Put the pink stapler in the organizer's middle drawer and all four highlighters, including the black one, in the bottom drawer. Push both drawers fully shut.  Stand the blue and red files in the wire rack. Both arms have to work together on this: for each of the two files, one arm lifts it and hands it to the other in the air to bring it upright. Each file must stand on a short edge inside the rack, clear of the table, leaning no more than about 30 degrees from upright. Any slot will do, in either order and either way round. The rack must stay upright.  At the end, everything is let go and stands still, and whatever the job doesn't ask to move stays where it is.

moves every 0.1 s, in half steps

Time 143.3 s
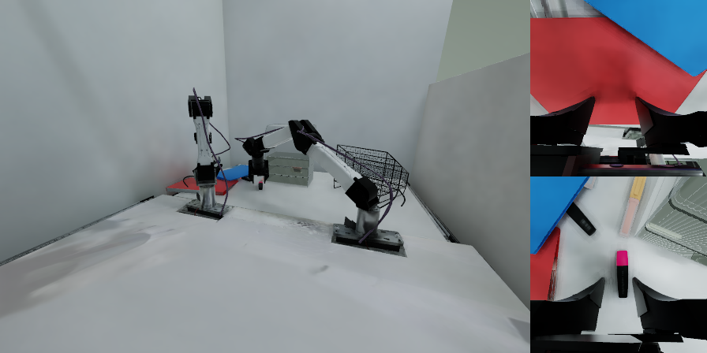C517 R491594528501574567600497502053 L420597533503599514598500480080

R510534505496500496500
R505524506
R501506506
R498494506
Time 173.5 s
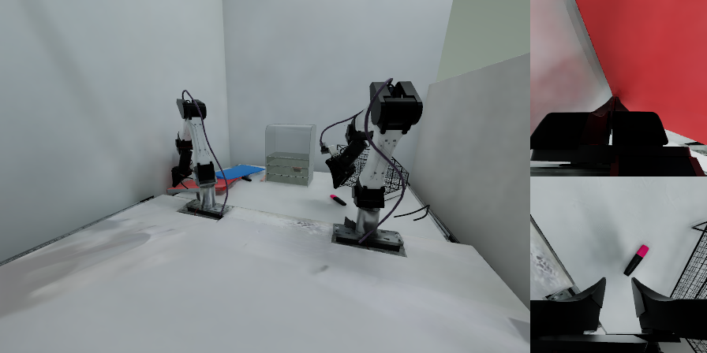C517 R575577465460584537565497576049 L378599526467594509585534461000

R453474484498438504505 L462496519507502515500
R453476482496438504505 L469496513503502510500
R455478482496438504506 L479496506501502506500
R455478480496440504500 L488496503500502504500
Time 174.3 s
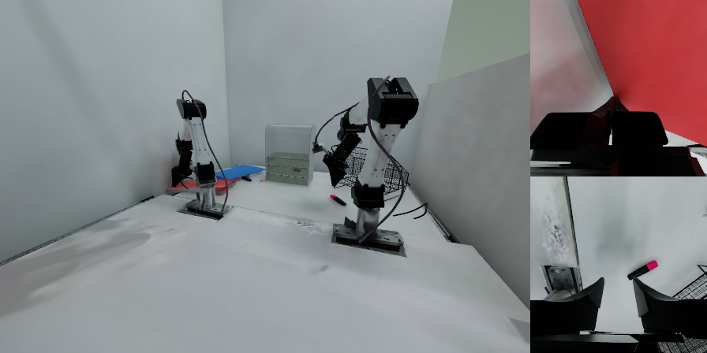C517 R569573461453587513530501596056 L378599526466594510585535461000

R482490503503492508500 L507498493496502496500
R482490504503494508500 L511496489495502494500
R484490505503496508500 L515496489495500492500
R490492503501498506500 L513496491497500494500
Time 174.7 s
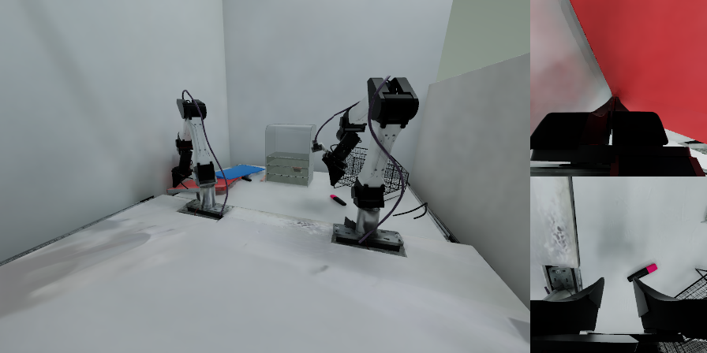C517 R567572461450586513527501596056 L379600525468595508586532460000

R494496503 L510496497
L506496500
L504496500
L502496502
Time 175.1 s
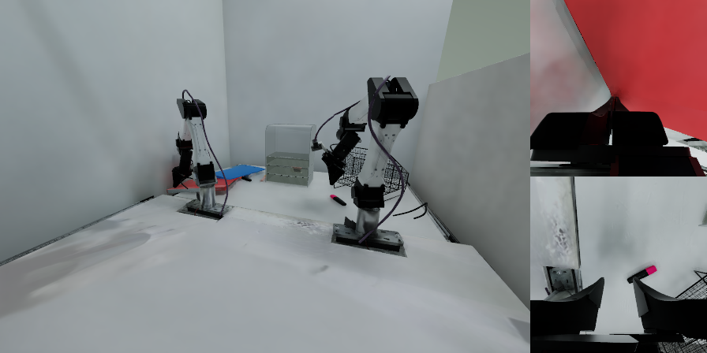C517 R567572461449585513527501596056 L380599525469595507586531459000

L502496502
hold
hold
hold
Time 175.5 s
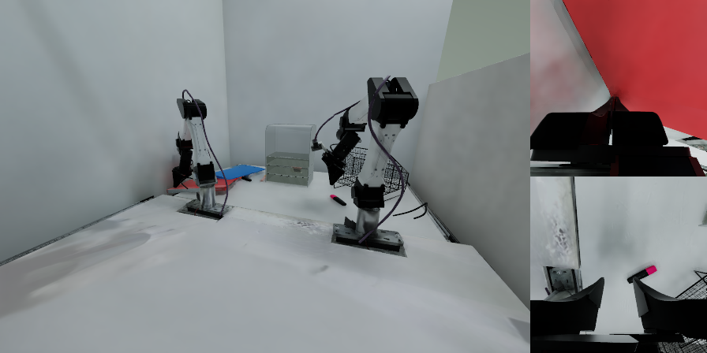C517 R567572461449585513527501596056 L380599524470595507586530460000

L498498504
L498498504
L498498504
L498498504
L498498504
L498498504
L498498504
L498498504
L498498504
L498498504
L498500504
L498500504
L498500504
L498500504
L498500504
L498500504
L498500504
R486502505496504504500
R471504512491508507500
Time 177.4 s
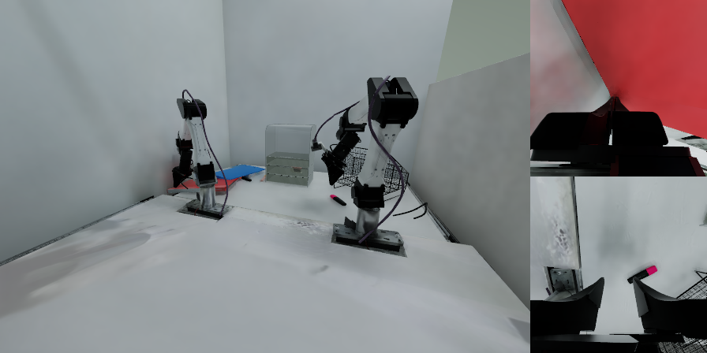C517 R566572461449585513527502596056 L380599524470595507587530460000

R446506522483514513500
R427504534480520518500
R431498536484522519500
R422496540482526525500
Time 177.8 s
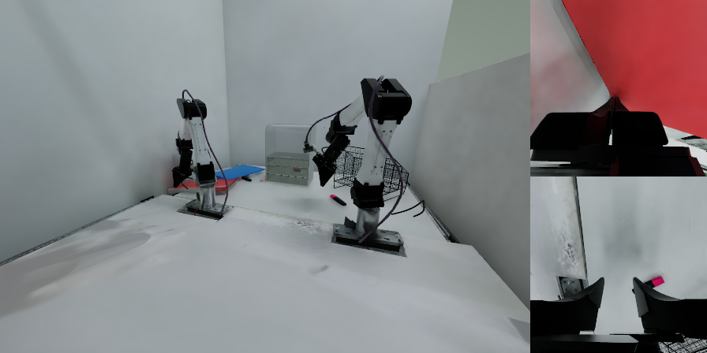C517 R557575464446584506533514593056 L380599524470595507587530460000

R416494541480528526500
R423492538482524525500
R416494539480526526500
R414492539480528528500
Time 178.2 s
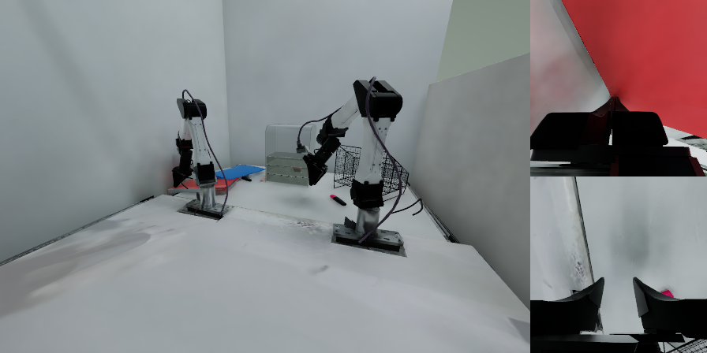C517 R547576469440580503542527587056 L380599524470595507587530460000

R423490538482524525500
R416492539482524527500
R412490541480526528500
R420490540484522527500
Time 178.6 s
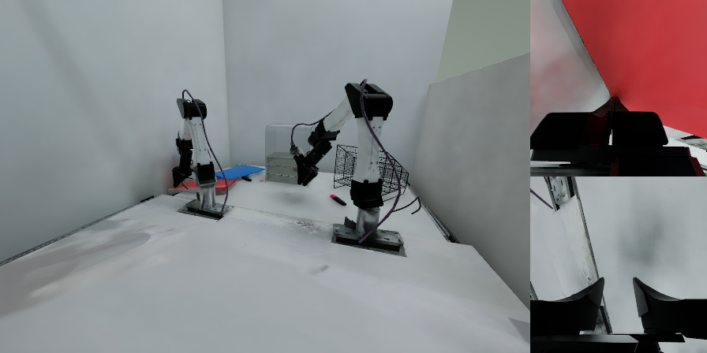C517 R536578473434575502549540578056 L380599524470595507587530460000

R414490541482524529500
R410488545480524528500
R420484542484522527500
R414486543482522529500
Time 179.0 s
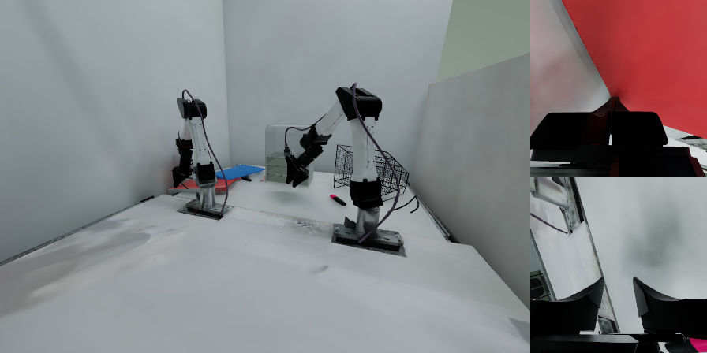C517 R527580477429571502553551568056 L380599524470595507587530460000

R412486543480524528500
R420484542484522527500
R414484543482522529500
R412482545481524531500
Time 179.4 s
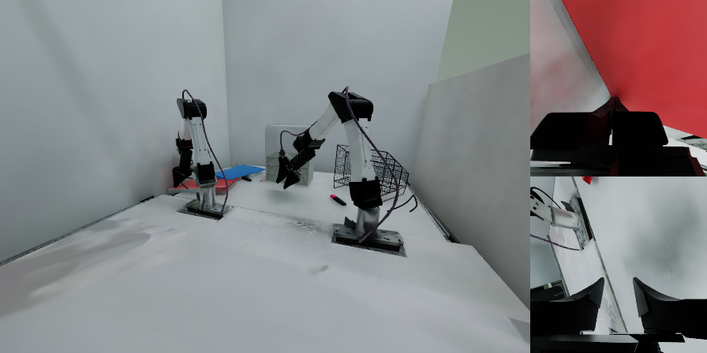C517 R516581481424565502555562555056 L380599524470595507587530460000

R420480544484520529500
R414482545484520529500
R410480545481522531500
R420478544486520527500
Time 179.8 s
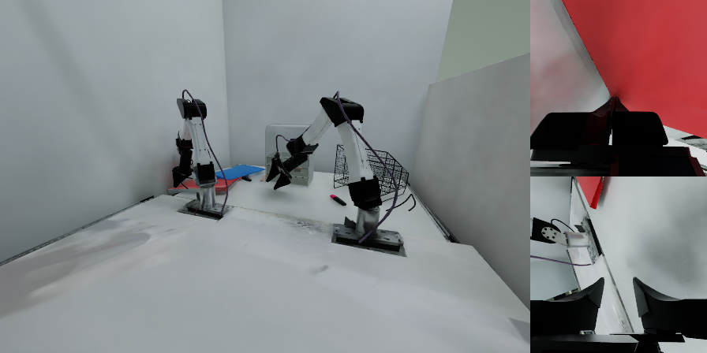C517 R504583486419558505555574539056 L380599524470595507587530460000

R416480545484520529500
R414478547484522529500
R422476546488520527500
R418478545486522529500
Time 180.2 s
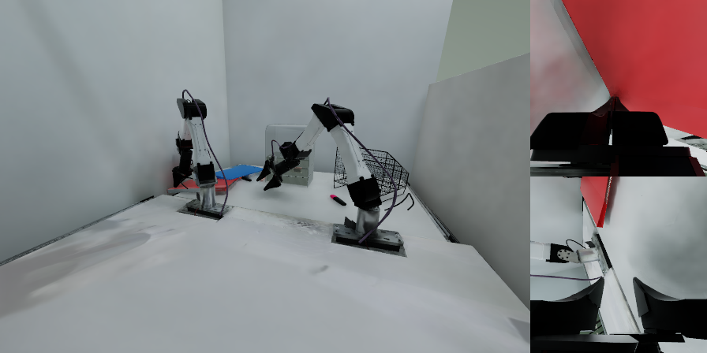C517 R494585490415552507552581526056 L380599524470595507587530460000

R414478547484524529500
R424476550488522527500
R421478552488522525500
R426476550488524525500
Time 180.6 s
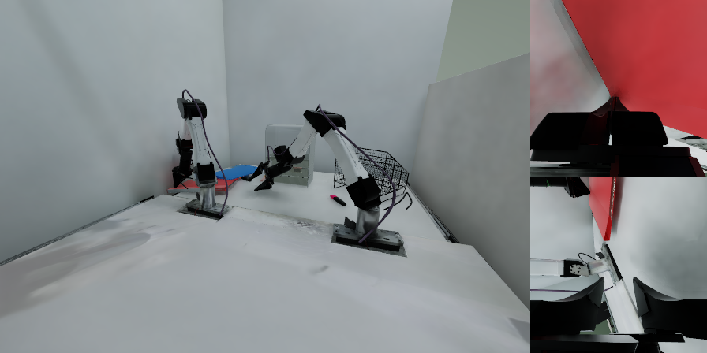C517 R482586495411544510545589509056 L380599524470595507587530460000

R427476552490524523500
R448476542494518520500
R457476537497516518500
R463474537499516516500
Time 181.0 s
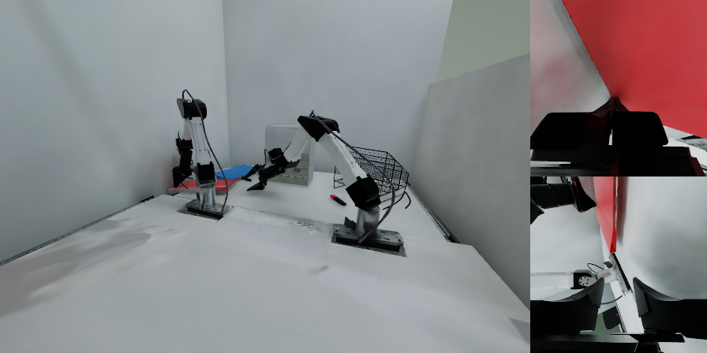C517 R475586498409540513540592498056 L380599524470595507587530460000

R463476539501516516500
R463478533503512514500
R468480527503510512500
R474480528505510510500
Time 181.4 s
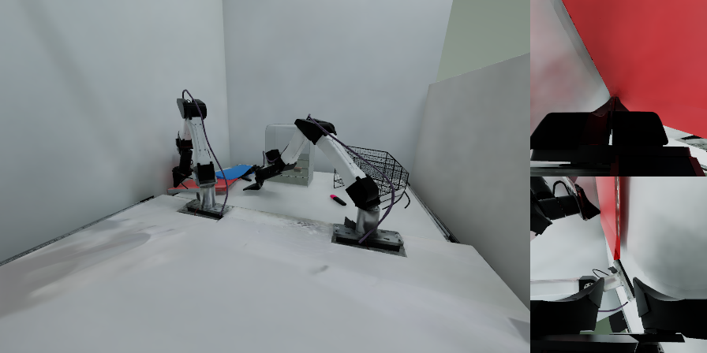C517 R471587500409537516537593493056 L380599524470595507587530460000

R476478526505510510500
R476480526505510510500
R476480524505508510500
R482480523507506511500
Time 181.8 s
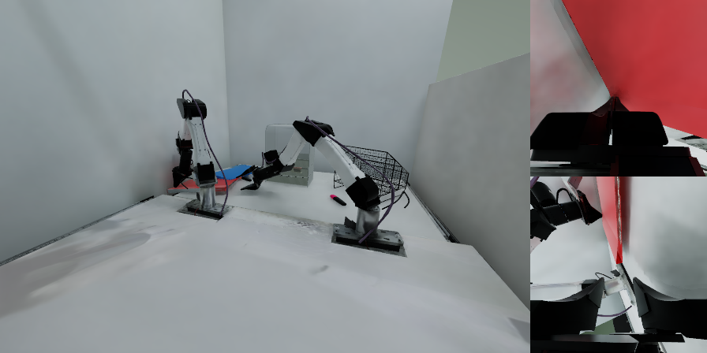C517 R468587502408536518534593488056 L380599524470595507587530460000

R488480521509506509500
R492478519511504507500
R492478519511504507500
R495478518511504507500
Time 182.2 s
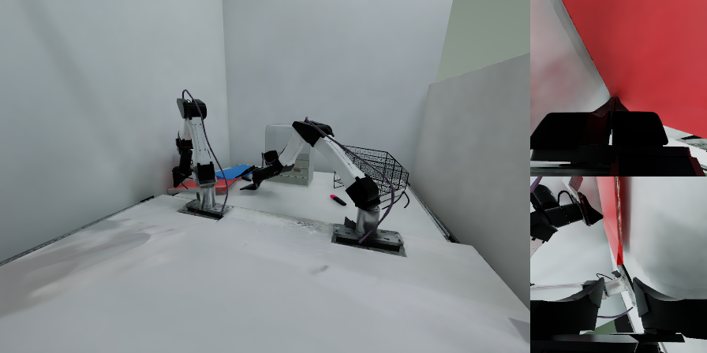C517 R467587502408535518533593487056 L380599524470595507587530460000

R495478518511504507500
R495482516510502505500
R497486512508502503500
R497492508
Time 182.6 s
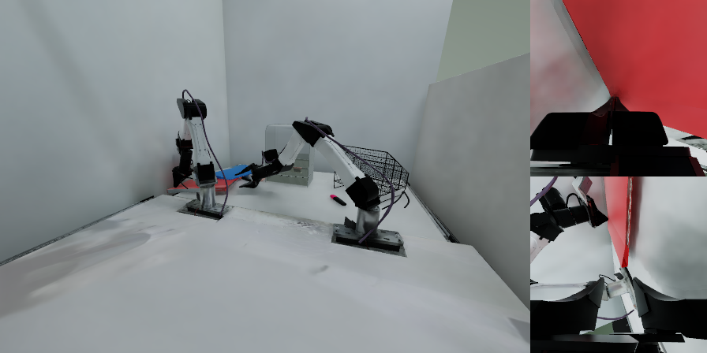C517 R466584504408532521531595491056 L380599524470595507587530460000

hold
R502504498
R502504498
R502504496
R502504496
R502504496
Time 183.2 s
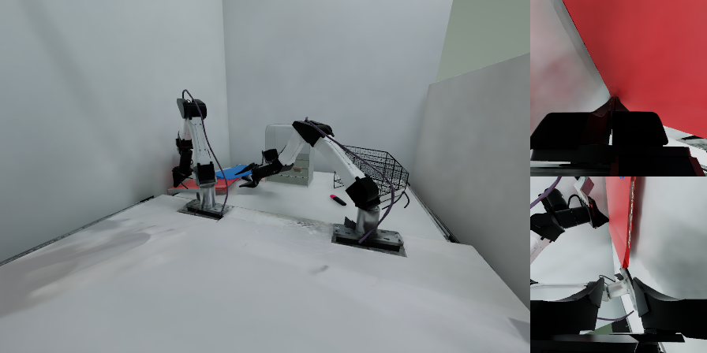C517 R466584505408532522531595492056 L380599524470595507587530460000

R502504496
R502502496
R502504498
R502502498
R502502498
R502502498
R502502496
R502502498
R502502498
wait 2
R496508506498502498493
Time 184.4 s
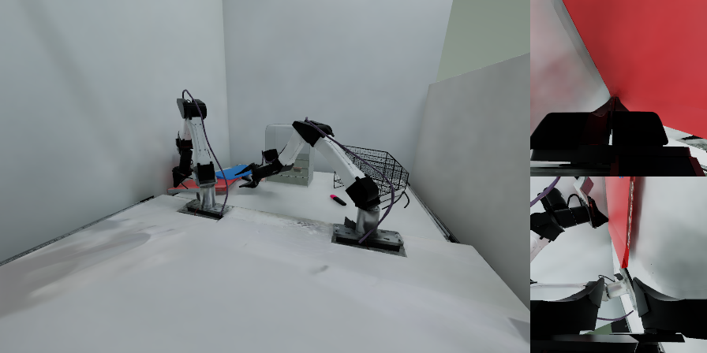C517 R466584504408532522531595492055 L380599524470595507587530460000

R489516515498506496493
R473530534497512492484
R460542553497518490489
R449546558497520490485
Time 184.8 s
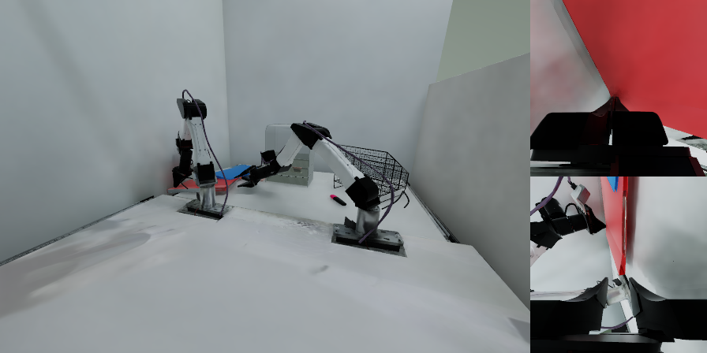C517 R463588509410535526534594491039 L380599524470595507587530460000

R450546550495518490492
R465532533495514492495
R466518527494510496500
R464510523496508498500
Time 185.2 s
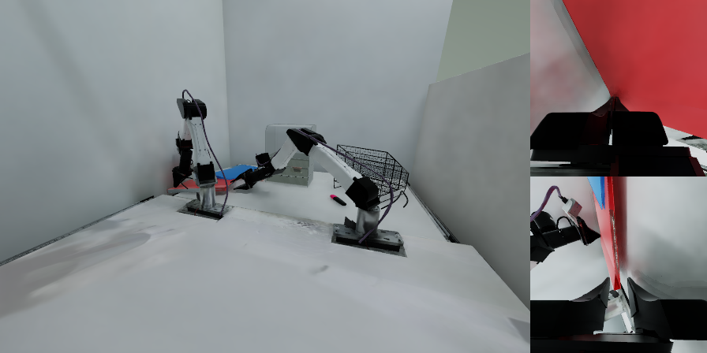C517 R459593513413539529537592488033 L380599524470595507587530460000

R466502521498506500500
R467502515
R469504509
R469502513
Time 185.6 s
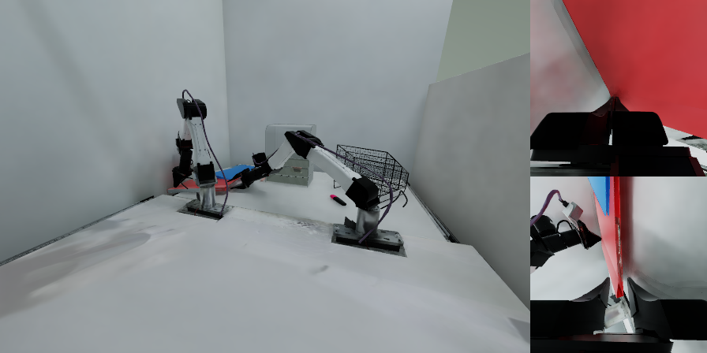C517 R455593515413539531537592488033 L380599524470595507587530460000

R475502512
R477502510
R477502508
R475500510
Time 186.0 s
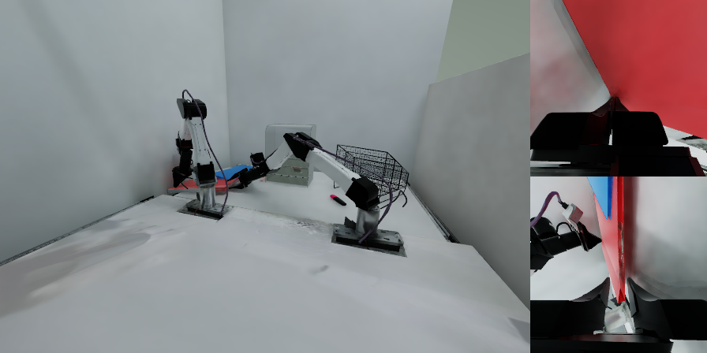C517 R452593517414540531538592488033 L380599524470595507587530460000

R473500510
R475500506
R482500504
R488502503
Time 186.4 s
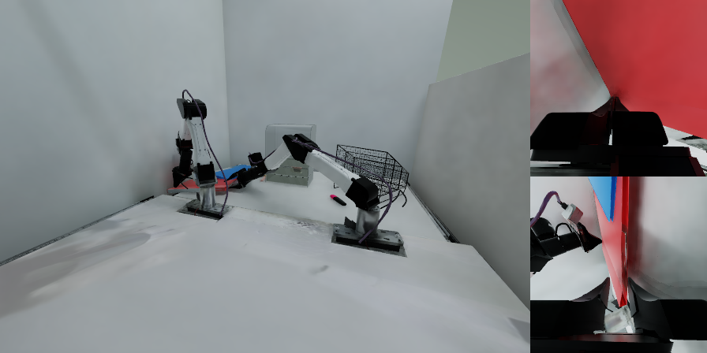C517 R450594517414540531538592488033 L380599524470595507587530460000

R490500505496502502467
R492498505498502502467
R490496505498502504478
R494502503498502502489 L498494498
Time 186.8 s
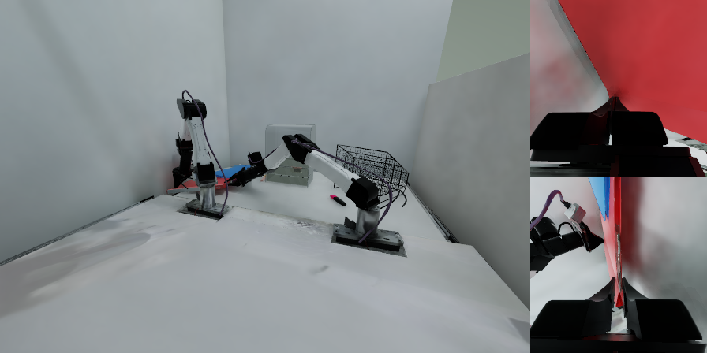C517 R449592517413539531537592488012 L381600525472596507587529460000

R498508502496502500489 L496492498
R500510500496502500490 L496492498
R502508500 L496492498
R502508500 L496492498
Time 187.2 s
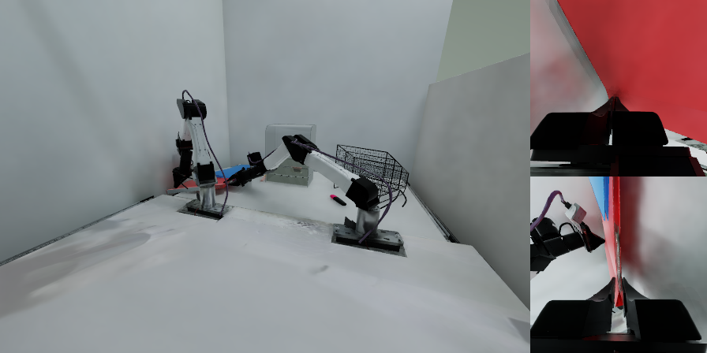C517 R448592517413538531536592487011 L381600525472596507587529460000

R502508500 L496492498
R502508500 L496494498
R502506500 L498494500
R504506500 L498494498
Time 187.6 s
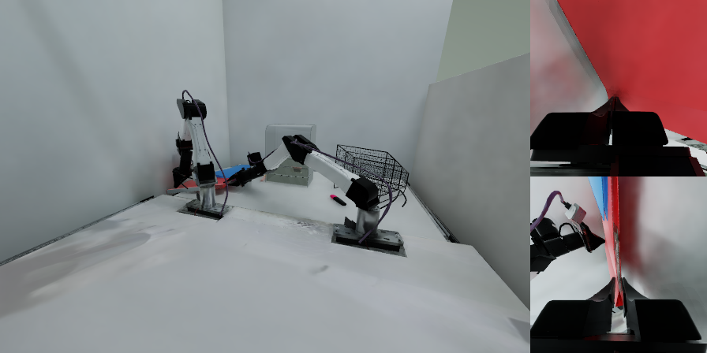C517 R448593517413538531536592487011 L381600525472596507587529460000

R504506500 L498494500
R504506500 L498494500
R502506500 L498494500
R502506500 L498494500
R504506500
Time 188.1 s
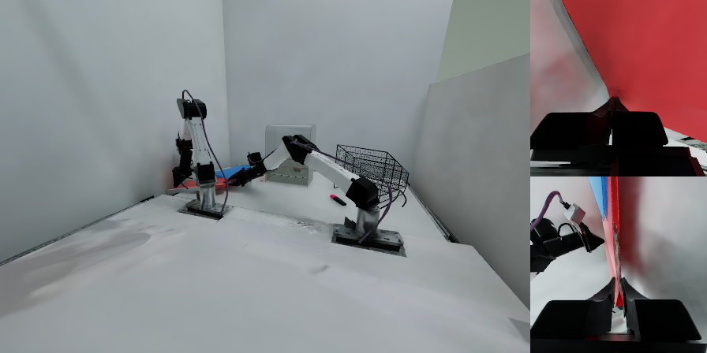C517 R448593517413538531536592487011 L380599525471595507587530460000

R502506500
R502506500
R502506500
R502506500
R502506500
R502506500
R502506500
R502506500
R502506500
R502504500
R502506500
R502504500
R502504500
R502504500
R502506500
R502504500
R502504500 L504484500
R502504500 L506466499
R510504495 L523442492499500492514
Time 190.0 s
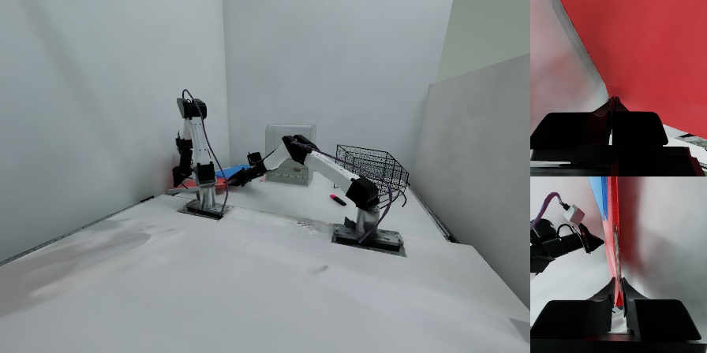C517 R448593517413538531536592487011 L381598524472596506587528459000

R517504487500502498490 L537424487499498486506
R519504486 L541430485499496484505
R535498471498504498490 L566458473494494471500
R547488462498504498490 L588488461489490459505
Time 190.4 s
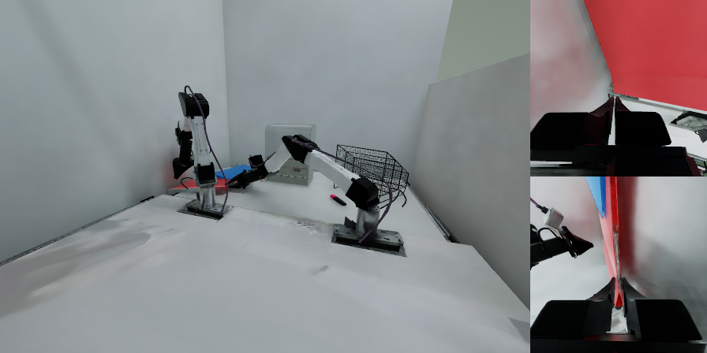C517 R451595515413537533535593487012 L385587522476597506589525461003

R543486463 L579506462489492461506
R547482462498504498490 L588506461490490457507
R551484460 L591502463492488455505
R547486464 L579500470493490461500
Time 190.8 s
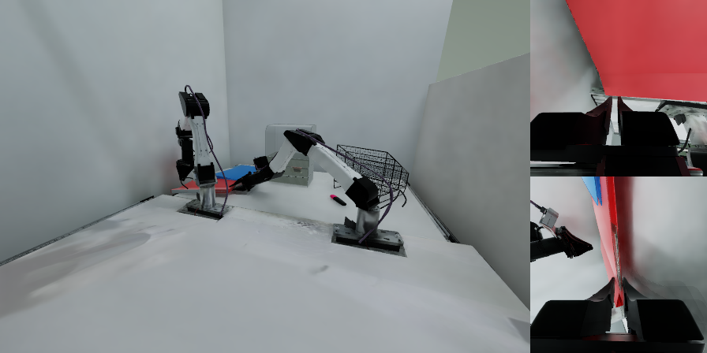C517 R458596509415539536536592486013 L395588517492600501593507464009

R555480462498502500490 L587502467493490457500
R565480461500504502490 L593502464492488453500
R561482463 L583504469493490459500
R567474465500504502490 L589504463491490457507
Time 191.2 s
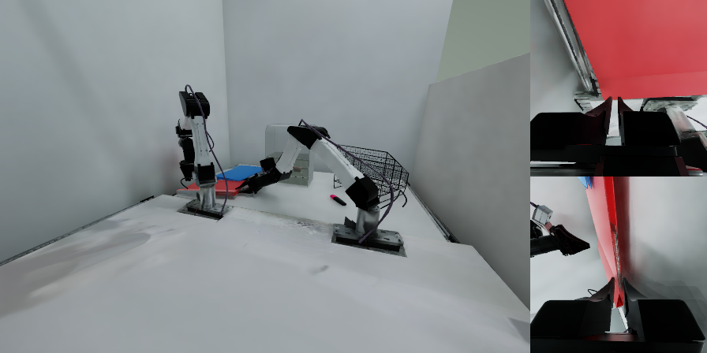C517 R465597503416540537537592484014 L402587515506600499594494467010

R569474468502506502490 L594506458490490455506
R571474466502506504490 L592506455488490455505
R575470468504504504490 L596506454488488453500
R575468470506504504490 L600504454488488451500
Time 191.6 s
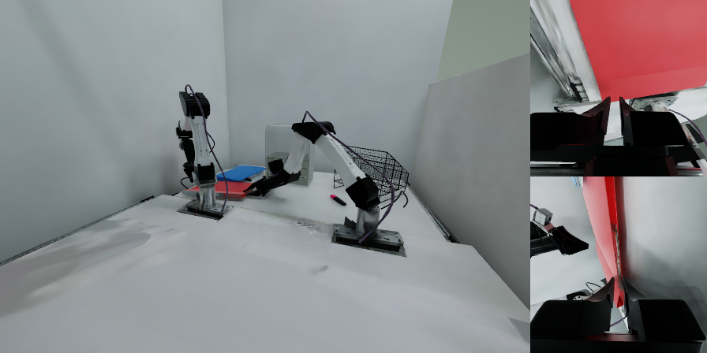C517 R476598497418542539537591480015 L411588511521598497593479471016

R573466472506502504490 L596504454488488453500
R575464470507500507490 L598500454488488453507
R577462472507498507490 L598498456488488451507
R577464470509496507490 L596496456488488453505
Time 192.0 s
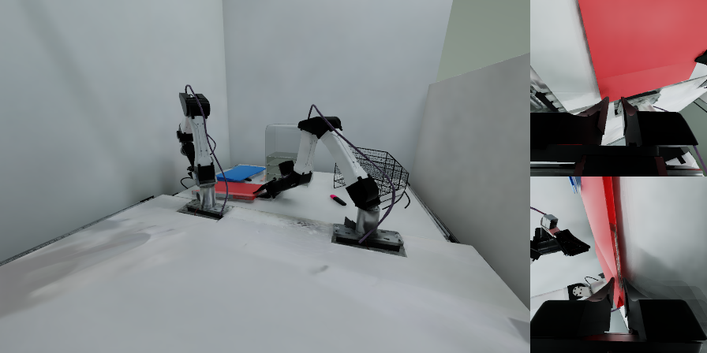C517 R490598492420543542537590477015 L422589505539592494589461476022

R579462470509494507490 L598494456488488451500
R579464468509494507490 L598494456488486451500
R575464468509492509490 L598492458488486451500
R577464466511490509490 L598490458488486451507
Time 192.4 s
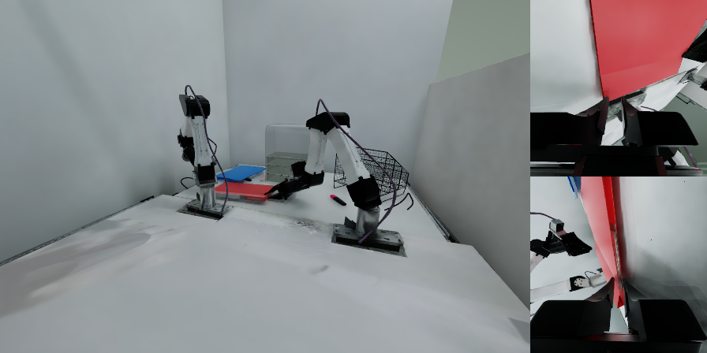C517 R503598488421544543537590476015 L432590500554584493582446482023

R577464464511490509490 L598488460488486449507
R573464464511490507490 L596488460488486449506
R573464464511488507490 L598486460486486449505
R573464464511488507490 L598486460486488447500
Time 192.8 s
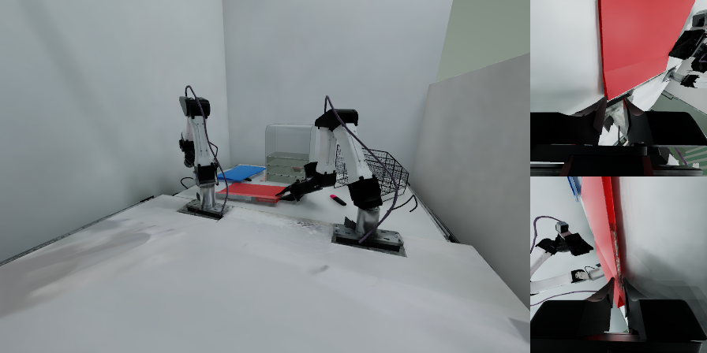C517 R516598483421544544536590475015 L442590496567574494573432487032

R573466464511488507490 L595486462486488449500
R569468464511488507490 L591488463486488449500
R561468465513488507490 L585488467490488451500
R551468468513486507490 L576490474492488455500
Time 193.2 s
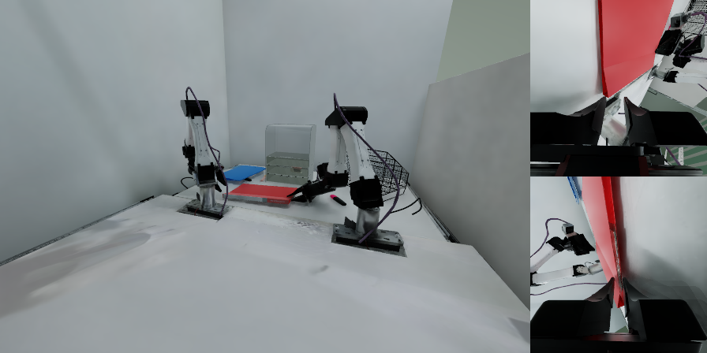C517 R529597479421543544535590475015 L452590490580560492560420494033

R541470471511486507490 L566490477495488461500
R524470478511486507490 L551488486497490468500
R518470481511486507490 L537488491498492476500
R514470481511488507490 L529488494498494480500
